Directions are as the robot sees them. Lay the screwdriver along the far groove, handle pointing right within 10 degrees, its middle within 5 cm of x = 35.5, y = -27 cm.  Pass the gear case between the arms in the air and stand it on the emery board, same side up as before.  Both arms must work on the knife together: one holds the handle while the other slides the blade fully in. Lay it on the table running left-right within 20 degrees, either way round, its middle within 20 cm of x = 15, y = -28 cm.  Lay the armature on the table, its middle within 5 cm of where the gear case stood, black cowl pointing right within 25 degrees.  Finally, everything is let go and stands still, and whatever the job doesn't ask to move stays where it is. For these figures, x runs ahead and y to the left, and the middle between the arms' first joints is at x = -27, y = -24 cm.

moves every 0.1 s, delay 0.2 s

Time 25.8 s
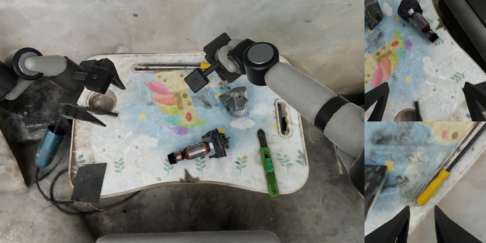C569 R528705363496596528437476574029e575623277 L466683326564573476461504408089e415617255

R509495488502481493500
R509496488503481494500
R509496487503482494500
R510497486503482494500
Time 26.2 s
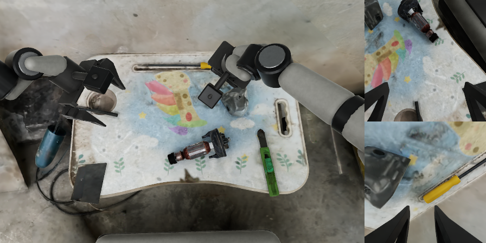C569 R531703357497596529418481554029e579618275 L466683326564573476461504408089e415617255

R509498487503481494500
R509498487503481495500
R509498486504482495500
R509498486504482495500
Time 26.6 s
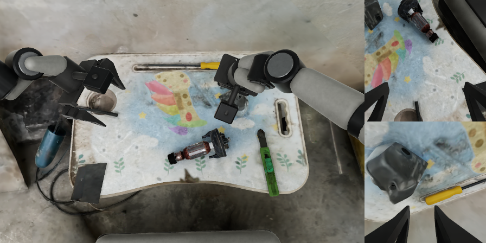C569 R534703352496595532406486530029e583614272 L466683326564573476461504408089e415617255

R509499486504482496500
R509499487505482496500
R509500486505481496500
R509500485505481496500
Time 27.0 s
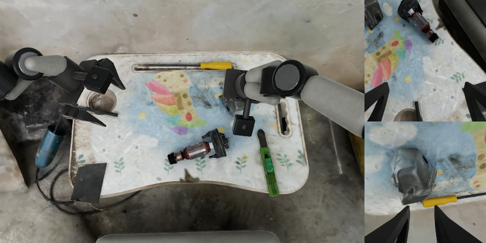C569 R537703346492593536401490504029e587611270 L466683326564573476461504408089e415617255

R506499491503489498500
R506499493502491498500
R504499493503489498500
R505501490503489498500
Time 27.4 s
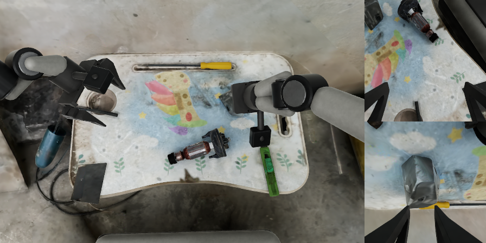C569 R540704342487591540402494483029e590608267 L466683326564573476461504408089e415617255

R504501494502494499500
R503499496502495499500
R502498497502494499500
R503500495502493499500
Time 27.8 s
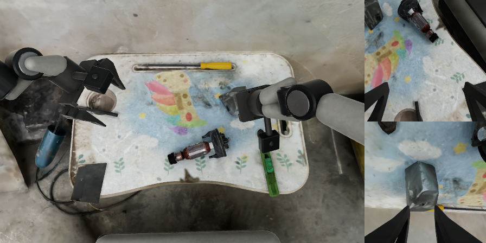C569 R541704339484590541404496471029e591607265 L466683326564573476461504408089e415617255

R503500496502493499500
R502500495502493499500
R502499496502494499500
R502499498502497500500
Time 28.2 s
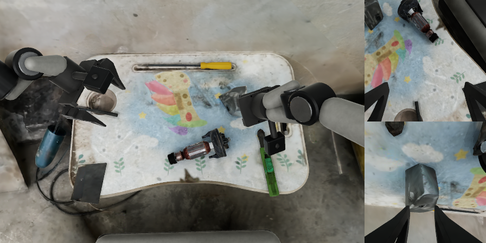C569 R542704337481589541407498463029e592606264 L466683326564573476461504408089e415617255

R502499500
hold
hold
hold
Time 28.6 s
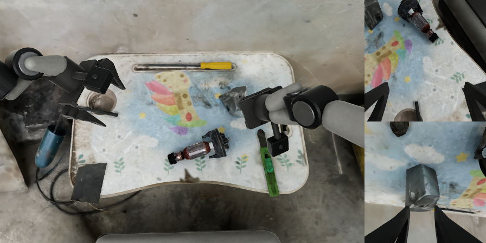C569 R543704337480588542409498459029e593605264 L466683326564573476461504408089e415617255

R499504501500500499540
R499509503500501499540
R498512505500501499540
R498514506500502499526
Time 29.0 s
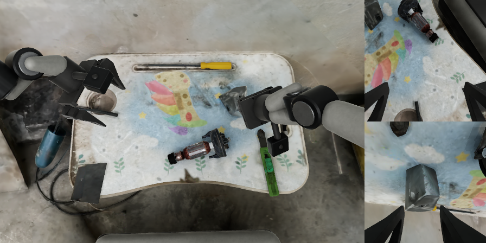C569 R543704337480588542409498459052e593606264 L466683326564573476461504408089e415617255

R497517509501502499515
R496518512502502499505
R497513509
R497512507
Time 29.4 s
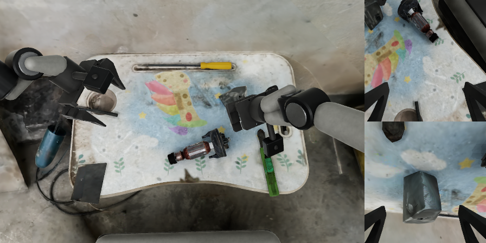C569 R542710338480588542408499460086e591610266 L466683326564573476461504408089e415617255

R499510510
R498510510
R496509507
R495507506
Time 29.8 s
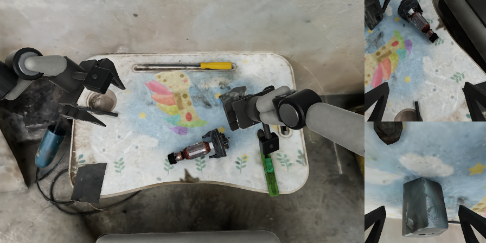C569 R542715341482588543408500461086e588614268 L466683326564573476461504408089e415617255

R496503506
R497502505
R498503505
R498504505
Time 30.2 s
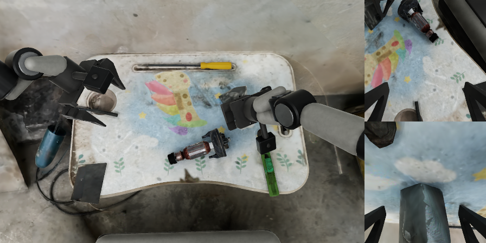C569 R541718342482588543408500461086e586616269 L466683326564573476461504408089e415617255

R497504505
R497504505
R497502504
R498500503
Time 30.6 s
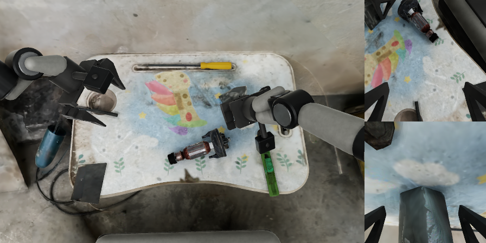C569 R541720343482588543408500461086e585618270 L466683326564573476461504408089e415617255

R498499503
R499499503
R499499502
hold
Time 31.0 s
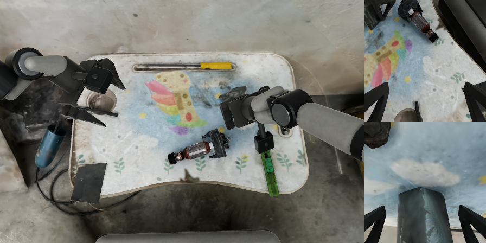C569 R540720343482588543408500461086e585618270 L466683326564573476461504408089e415617255

hold
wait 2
R500500500500500500460
R500500500500500500460
R500500500500500500460
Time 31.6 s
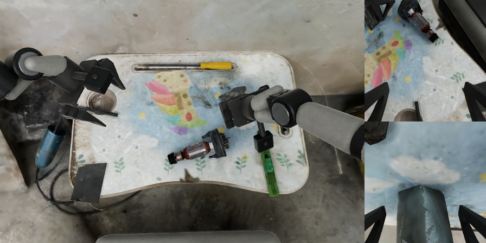C569 R540720344482588544408500462080e585618270 L466683326564573476461504408089e415617255

R500500500500500500460
R500500500500500500460
R500500500499500500460
R500500500500500500460
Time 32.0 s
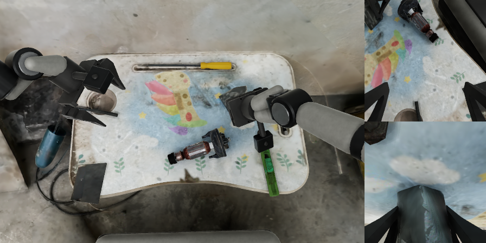C569 R540720344482588544408500462051e585618270 L466683326564573476461504408089e415617255

R496486498500497499490 L510505495498503496500
R493472494500495499490 L520509489496506492500
R494469497501495499490 L522510488496506491500
R493467499502493498490 L518510490497505493500
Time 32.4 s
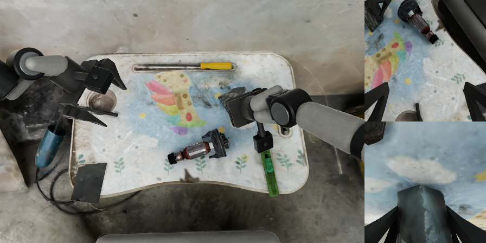C569 R538719342481589542409500459051e585617270 L468683325566571474459505409089e416618256

R488470491501490497490 L514506494497504494500
R482469486501488497490 L515505494497505493500
R487477493501492499490 L511504495498503495500
R487483491501492498490 L507504496498502497500e506500505
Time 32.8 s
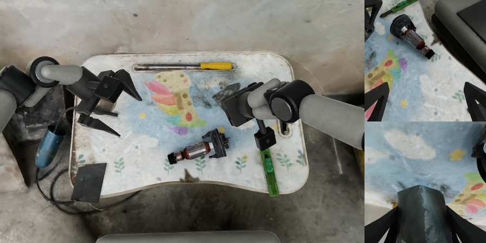C569 R533707339478589541414502449051e587609269 L475687321570563465452505412089e419624258

R481488484501489497490 L504502498e505496505
R472486478501486498490 L506501498499502498500
R481488489502492499490 L506498500
R480493488501492499490 L502499500
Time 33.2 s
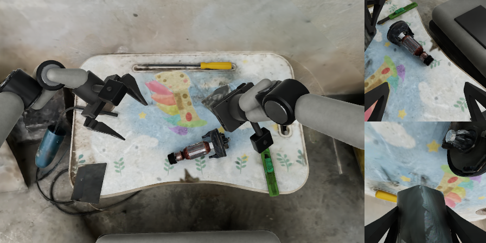C569 R527701334475589539422505438051e586604268 L478689320572559462450505413089e421625260

R476498483501490497490
R466499477502487497490
R475497486502491499490 Le502493502
R479499488502492498490 Le502493503
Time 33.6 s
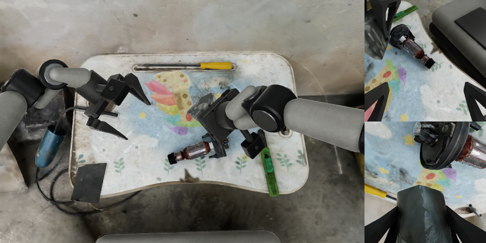C569 R518699327471589536430506428051e585602269 L479688320572558461450505414089e421626260

R477501485502491498490
R470502481502489498490 L502498502
R476501484502491498490
R484503490503493498490
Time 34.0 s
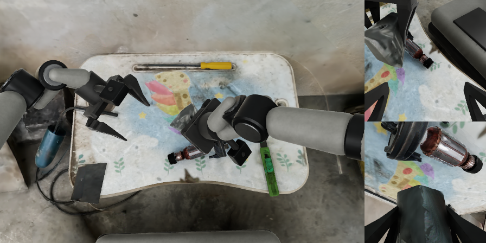C569 R508700321467588534440508421051e582602271 L478689320572558461449505414089e422625261

R488506492502494498490
R487507491501494498490
R487506492501495499490 Le502493503
R492505494501496499490 Le503493503
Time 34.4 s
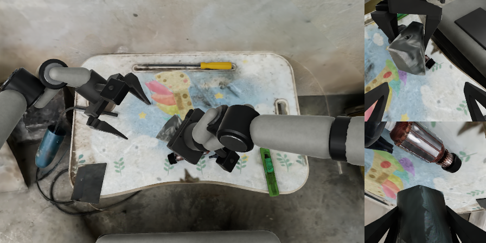C569 R501701316465588532448510415051e578603273 L479688320572558461449506414089e422624261

R496505495501497499490
R496504497
R496504497501498499490
R496503498
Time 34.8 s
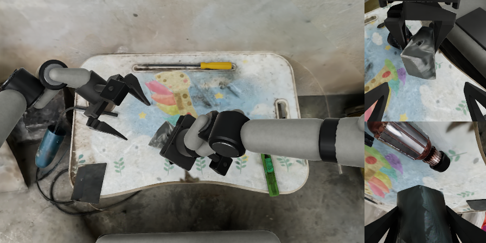C569 R497703313464588530453511412051e576605274 L479688320572558461449505414089e423623262

R497503498502499499490
R498503499502499499490
R498503498
R498501499 L499502499e502494502
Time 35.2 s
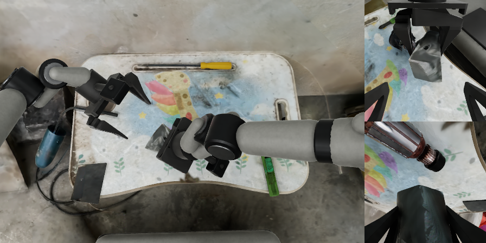C569 R495704312464588530455512412051e575606275 L479688320572558462450506414089e423623262

Le502495502
hold
hold
hold
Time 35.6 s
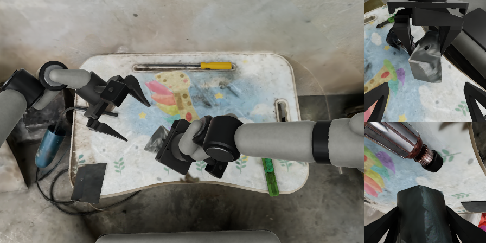C569 R495704311464588530455512411051e575606275 L479689320572557461449505414089e423622262

hold
hold
L510508494
L518514490
L518515488
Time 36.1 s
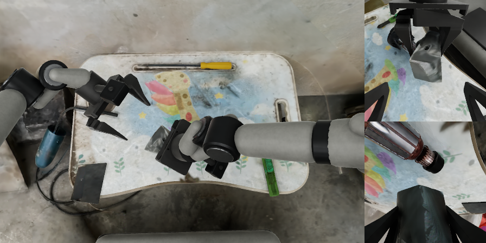C569 R495704311464588531455513411051e575606275 L479689320572558462450506414089e423622262

L515513490
L511512491
L511511490
L510510491
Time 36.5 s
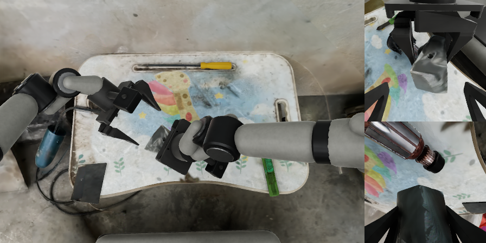C569 R495704311464588531455513411051e575606275 L485692318572558462450507414089e424623263

L508508493
L506507495
L505506495
L504506495
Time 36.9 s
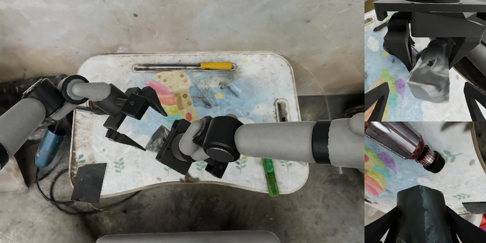C569 R495704311464588531455513411051e575606275 L488695316572558462450506414089e425624263

L504506494
L505507494
L505507494
L504505495
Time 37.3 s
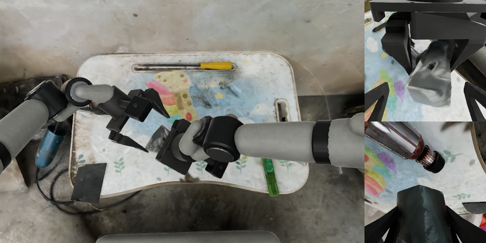C569 R495704311464588531455513411051e575606275 L490696315572558462450506414089e425625263

L503504496
L502503497
L501503497
L501503497
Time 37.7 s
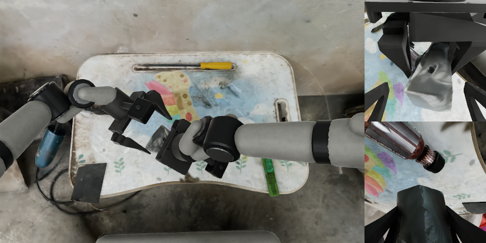C569 R495704311464588531455513411051e575606275 L491697315572558462450506414089e425625263

L500503496
L500503497
L500502498
hold
hold
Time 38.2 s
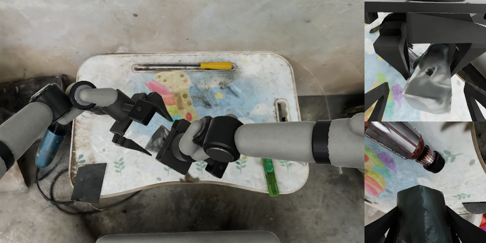C569 R495704311464588531455513411051e575606275 L491698314572558462450506414089e425625263

L499500500500500500460
L499500500500500500460
L499500500500500500460
L500500501500499500460
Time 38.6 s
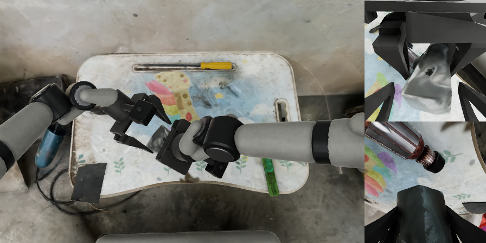C569 R495704312464588531455513412051e575606275 L491698314572558462449506414065e425625263

L500500501500499500460
L500499501500500500460
L500499501500500500460
hold
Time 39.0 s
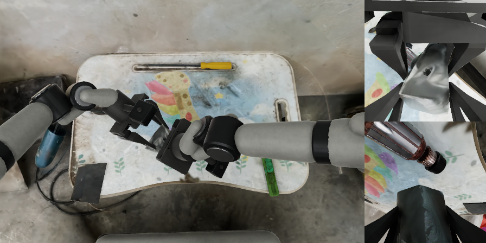C569 R495704312464588531455513412051e575606275 L491698314572558461449506414051e425625263

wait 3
R500500500500499500530
R500500500500499500530
R500500500500499500527
R501501499499500500508
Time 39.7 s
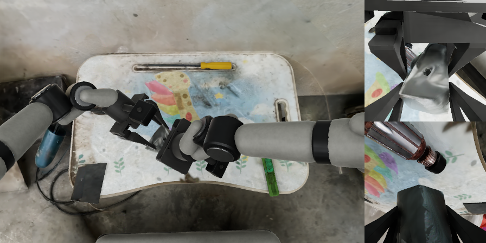C569 R495704312464588532455514412062e575606275 L491698314572558462450505414051e425625263

hold
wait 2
R506488494
R511474490
R512477494
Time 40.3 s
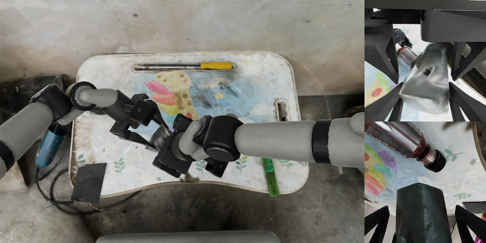C569 R495704311463588531456513411078e575605275 L491698314572558462450505414051e425625263

R523488494500506499500 L492502497500497500490
R531495486498510499500 L484503494499494500490
R529497488499510499500 L483503494499494501490
R528500496500512500500 L476506492498492501490
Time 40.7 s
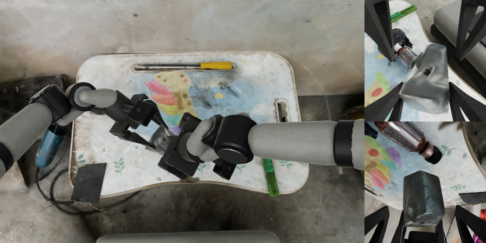C569 R500696307464588531453512412078e580598271 L490698313573557463451505413051e424625262

R530506495500514501500 L472506490498489501490
R535512490499515500500 L467507489498488501490
R535512491499515500500 L463509488497488502490
R533511490498515501500 L466507488497488501490
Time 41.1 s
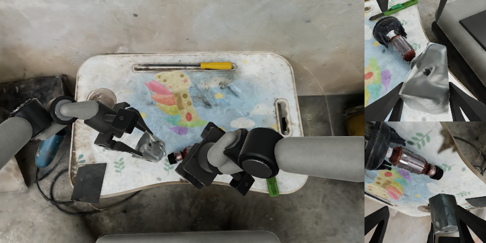C569 R511697305469588536440511421078e587596265 L481700309576557470462503408051e419622256

R533511490498515501500 L469506488498489501490
R534512489498515500500 L467506489498488501490
R534511489499516501500 L466506488497488500490
R533511489499515501500 L467507488497489500490
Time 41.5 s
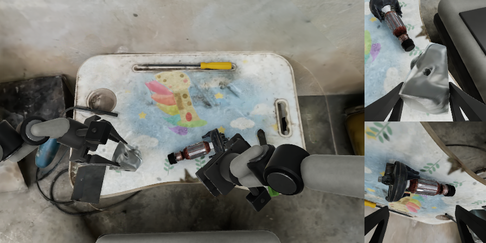C569 R523701301474588539426508433078e594596258 L468703305579558480477499403051e413619249

R535512488498516501500 L467509487497489501490
R536512488498517501500 L467510488498488501490
R533511488499515500500 L469509490498489501490
R533512488499515500500 L476510492498492500490
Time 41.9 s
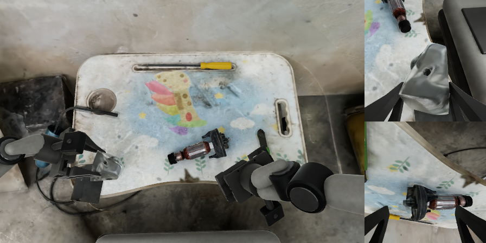C569 R535705298479588542414504449078e599596252 L456706300581557490491495401051e409617244

R532511488499515501500 L483510494499494500490
R532511488498514501500 L488510496499495500490
R521508492499509500500 L491506498499497500490
R516506494499507500500 L495504500
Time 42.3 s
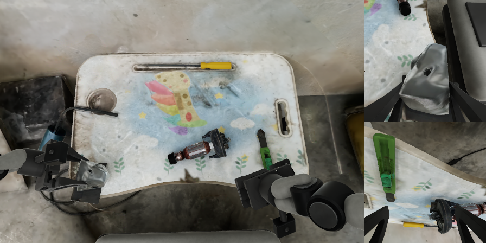C569 R546708294486589544406502466078e603596246 L448710296582557496501492400051e408617241

R517506494499507500500 L498501502
R520507493499508500500 L499501503
R517507494499507499500 L499500503
R514505495499506500500 L499500503
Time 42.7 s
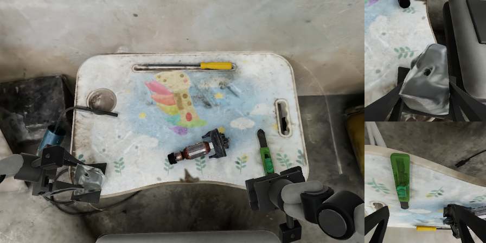C569 R552710292489589545403500475078e605596243 L446712295582557497503491400051e408618240

R512504495500505500500 L500501502
R512504495500504499500 L501500502
R509505495499503499500 L501500502
R509504497499503499500 L501500503
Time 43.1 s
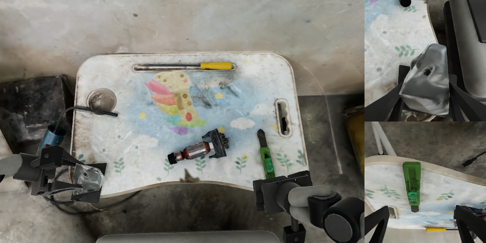C569 R556711291491589545402500481078e606596241 L445712295582557497503491400051e408618240

R510503497499504499500 L501501503
R510503497500504500500 L501500503
R508503498 L500500501
R505503497
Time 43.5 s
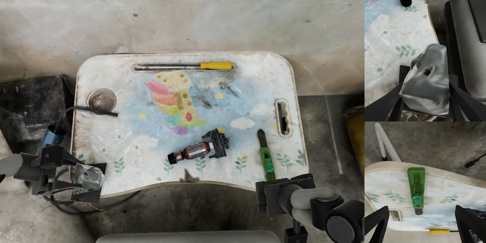C569 R557712291492589545401499484078e606597240 L446713295582557497503491400051e408619240

R503502497
R503502498
R503502498
R503501498
R503501498
R502501499
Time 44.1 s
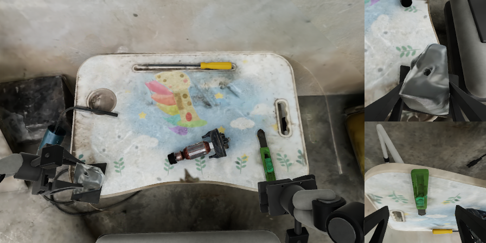C569 R558713290493589546401499485078e606597240 L446713295582557498503491400051e408619240

hold
hold
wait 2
L500500500500499500528
L500500500500499501528
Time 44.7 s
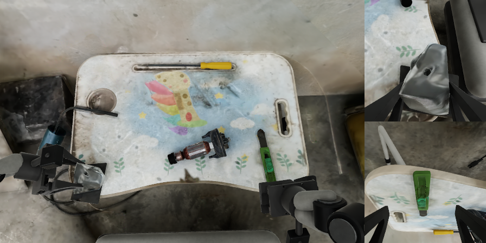C569 R559713290493589545401499486078e606597240 L446713295582557498503491400051e408619240

L500500500500500501526
L501501498500500500507
hold
hold
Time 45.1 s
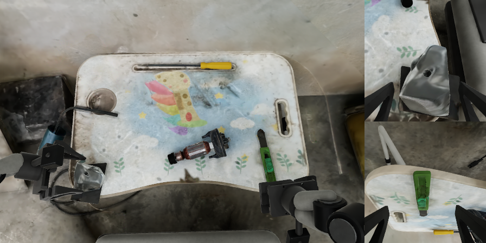C569 R559713290493589545401500486078e606597240 L446713296582557498503492400077e408619240

hold
L491489501
L482479501
L489475504500499503500
L504477507501497506500
L524486509502497507500
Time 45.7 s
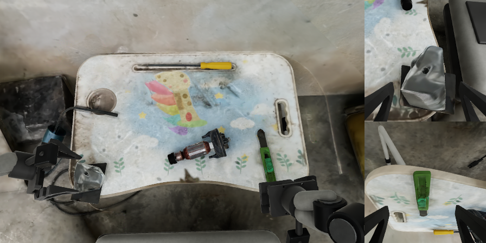C569 R559713290493589545401500486078e606597240 L443708296582557498504491400078e407616239

L532496507502497507500
L533500506501497506500
L534500507501497506500
L536500508501498506500
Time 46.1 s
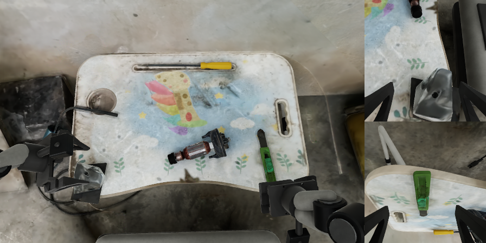C569 R559713290493589545401500486078e606597240 L452704299576565503510494401078e407608238

L538500507501498506500
L537500507501498506500
L538500507501498506500
L537500507501498506500
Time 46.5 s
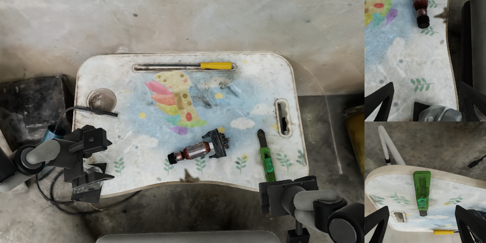C569 R559713290493589545401500486078e606597240 L465704303570571507515495401078e409606240

L538500506500497505500
L539500506500497505500
L538501505500498505500
L540501505500498506500
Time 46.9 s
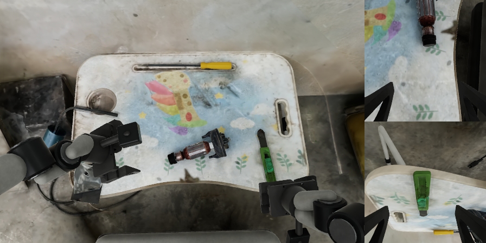C569 R559713290493589545401500486078e606597240 L478705306563577511520498402078e412607246

L539503505500497506500
L537502504500498505500e514517519
L525501503e509514512
L520502504500499502500
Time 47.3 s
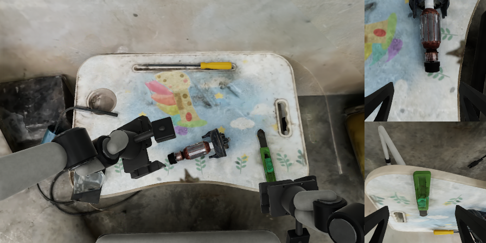C569 R559713290493589545401500486078e606597240 L492706309555583513525499403078e417611253

L517506502499498503500
L519505503499498502500
L515504504500498501500
L509505504500498502500
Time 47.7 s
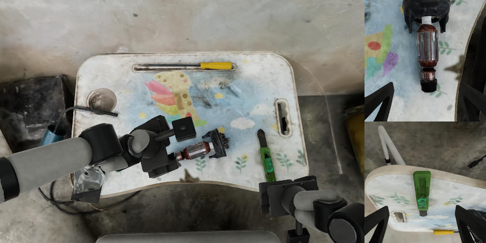C569 R559713290493589545401500486078e606597240 L500707310551585514526500403078e420615258

L507504503
L507502503
L506502503500498501500
L504503503
